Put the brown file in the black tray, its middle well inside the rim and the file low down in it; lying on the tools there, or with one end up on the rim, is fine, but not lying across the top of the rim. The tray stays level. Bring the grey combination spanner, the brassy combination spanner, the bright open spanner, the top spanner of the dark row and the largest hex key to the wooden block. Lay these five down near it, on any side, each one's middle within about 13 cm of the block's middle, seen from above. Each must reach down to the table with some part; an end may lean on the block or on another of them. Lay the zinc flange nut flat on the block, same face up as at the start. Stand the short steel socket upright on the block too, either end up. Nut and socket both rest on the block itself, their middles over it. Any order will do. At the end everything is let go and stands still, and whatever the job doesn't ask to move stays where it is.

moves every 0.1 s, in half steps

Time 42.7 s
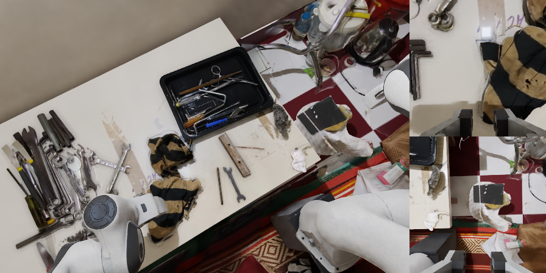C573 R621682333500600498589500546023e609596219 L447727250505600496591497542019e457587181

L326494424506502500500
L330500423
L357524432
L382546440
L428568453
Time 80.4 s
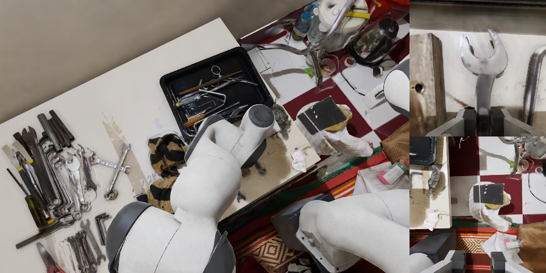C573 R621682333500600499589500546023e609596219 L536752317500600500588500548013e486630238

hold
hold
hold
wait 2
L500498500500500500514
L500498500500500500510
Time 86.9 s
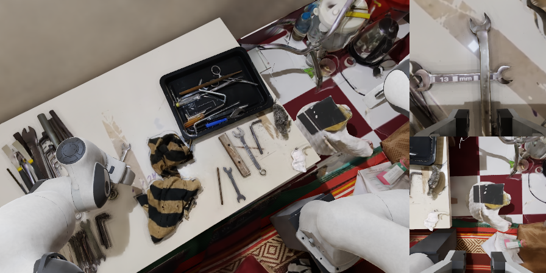C573 R621682333500600499589500546023e609596219 L421740290500600500595500469025e439603217

L502498496
L502498496
hold
hold
hold
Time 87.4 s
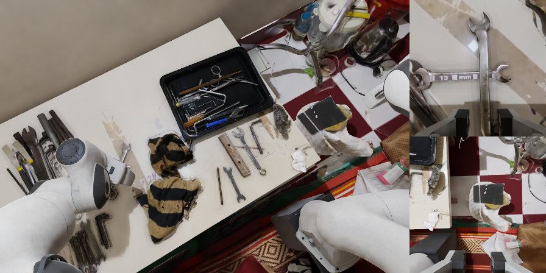C573 R621682333500600499589500546023e609596219 L422740290500600500595500469025e439602217

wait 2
L502506501
L504512502
L506516502
L507522503
L508526506
L510528508
L508532508
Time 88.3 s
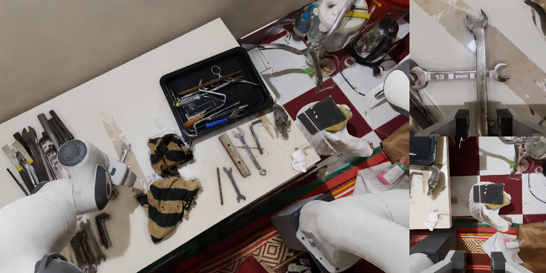C573 R621682333500600499589500546023e609596219 L422741289500600500595500469025e439603217

L505536509
L503534508
L501536509
L498536510
L498534510
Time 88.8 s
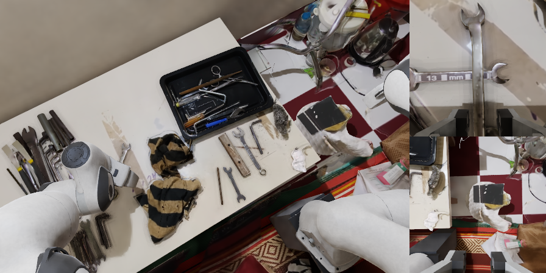C573 R621682333500600499589500546023e609596219 L423744288501600500595499469025e439604219

L495534511
L493536512
L493534512
L492536514
L494536515
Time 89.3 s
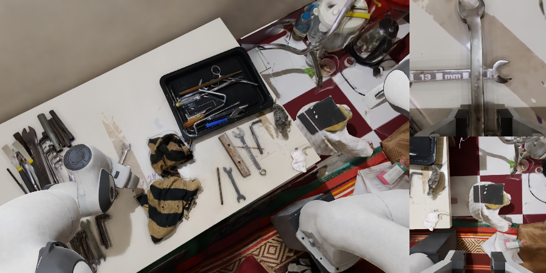C573 R621682333500600499589500546023e609596219 L423747288501600500595499469025e438606221

L493536517
L493534517
L492534518
L492530518
L492528518
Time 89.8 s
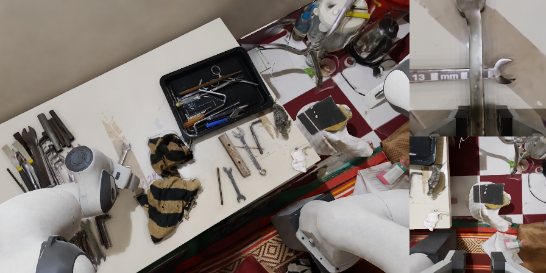C573 R621682333500600499589500546023e609596219 L423750288501600500595499469025e437607223

L492524518
L493522517
L493520517
L493520517
L496518516
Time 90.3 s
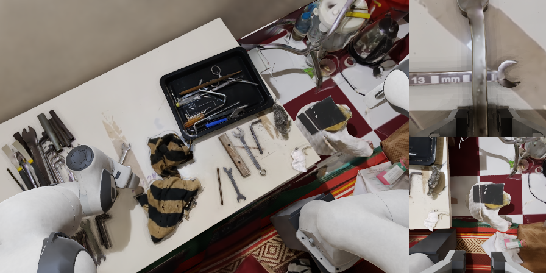C573 R621682333500600499589500546023e609596219 L423751289500600500595500469025e437608224

L497514512
L500508506
hold
hold
L499494497
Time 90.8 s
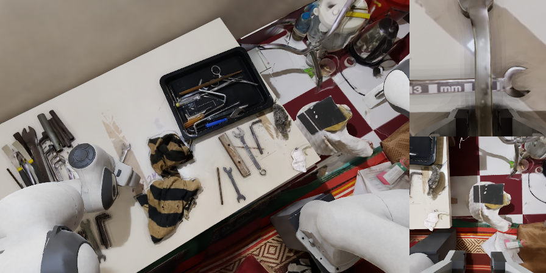C573 R621682333500600499589500546023e609596219 L423753290500600500595500469025e437610226

L499494497
L499494497
L502494496
L502494496
L502494496
L502494496
L502494496
L502496496
L502496496
L502498494
L502500494
L502500494
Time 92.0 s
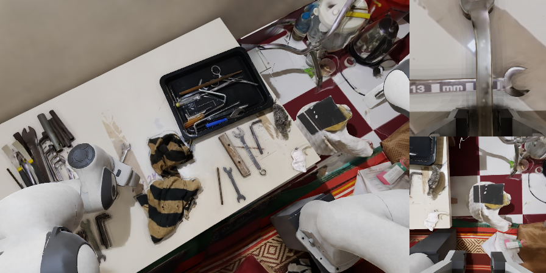C573 R621682333500600499589500546023e609596219 L422753290500600500595500469025e437610226

hold
hold
hold
hold
L500500500500500500475
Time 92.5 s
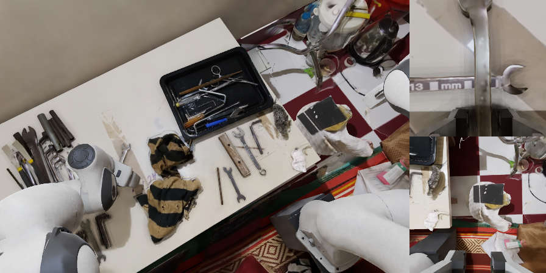C573 R621682333500600499589500546023e609596219 L423753290500600500595500469019e437610225

L500500500500500500475
L500500500500500500487
L499500502500500500487
L499500502500500500487
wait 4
L499494502
L500488500
L500454500
L500424500
L505386498
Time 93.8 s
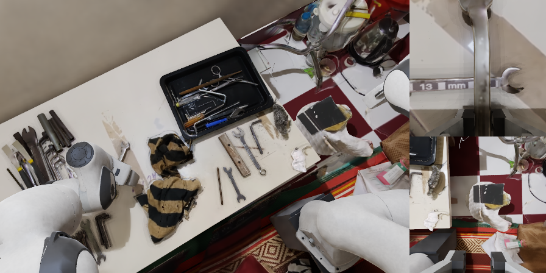C573 R621682333500600499589500546023e609596219 L422748291499600500595501469014e438607223

L512358496
L541364495499494497490
L570380494499492497490
L616422498499486497490
L651458502499484497490
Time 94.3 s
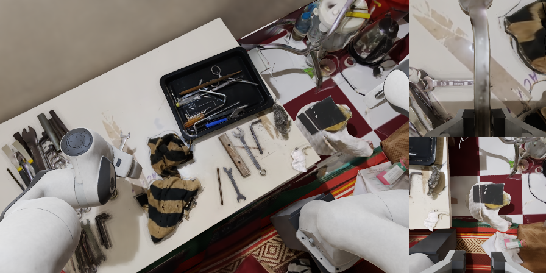C573 R621682333500600499589500546023e609596219 L431727293498600501596502472014e446597210

L679486507498480495490
L692500512498480495490
L691502514497478497490
L687502519497478497490
L683502524497478497490
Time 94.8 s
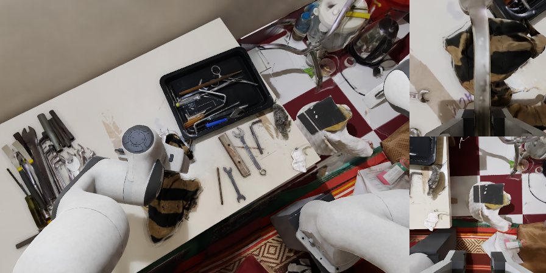C573 R621682333500600499589500546023e609596219 L467726294500600501599501484014e455596209

L682502532498478499490
L681506538498478499490
L684510541496478498490
L686514542496478498490
L688516543496478498490
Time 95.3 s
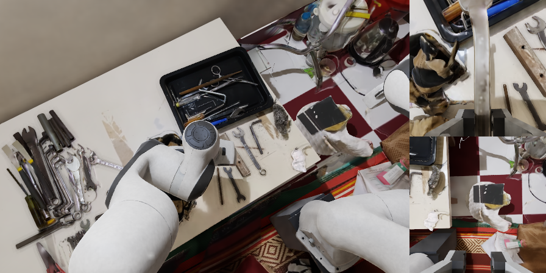C573 R621682333500600499589500546023e609596219 L501724297500600502600500497014e465598213

L690518544496478498490
L692520545496478500490
L691522546494478500490
L693524547496478500490
L677536547496480500490
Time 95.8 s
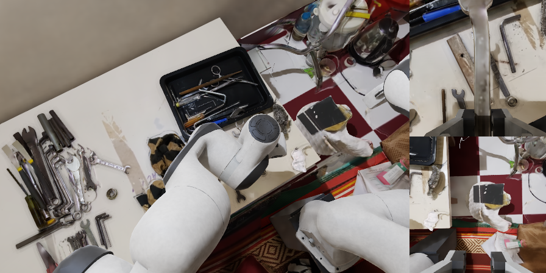C573 R621682333500600499589500546023e609596219 L535724300500600502600500510014e477606221

L663550546496482500490
L621572542496486500490
L588592539496488500490
L549608533497492501490
L527618529
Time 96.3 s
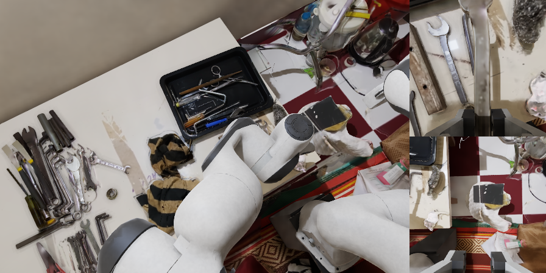C573 R621682333500600499589500546023e609596219 L553734303500600500599500517014e487618229

L516614524
L515608521
L516588519
L517572518
L517550518
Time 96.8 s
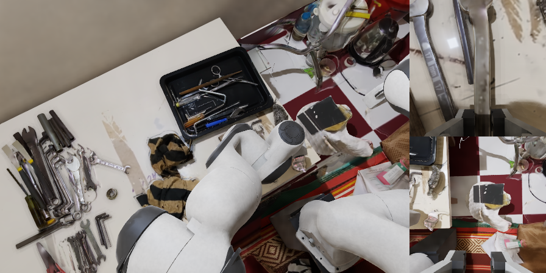C573 R621682333500600499589500546023e609596219 L553749304500600499598501518014e490628234

L515534517
L515522515
L514516514
L512516514
L511516511
